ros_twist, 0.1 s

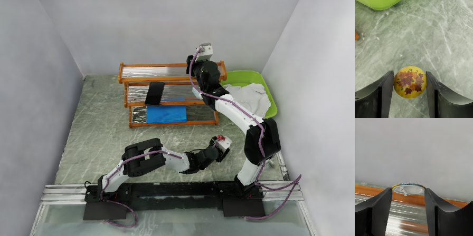R 508 -88 346, 98 21 6, 21 -98 0, 43. L 201 -238 69, 64 -73 -24, -76 -65 -2, 43. Camera -186 9 956, 53 -3 -85, -2 -100 2

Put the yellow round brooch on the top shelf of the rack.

right_twist: {linear: {x: -0.001, y: 0.003, z: 0.001}, angular: {x: 0.00, y: 0.00, z: 0.00}}
right_gripper: {position: 0.042}
left_twist: {linear: {x: -0.007, y: -0.003, z: -0.002}, angular: {x: 0.00, y: 0.00, z: 0.00}}
left_gripper: {position: 0.041}
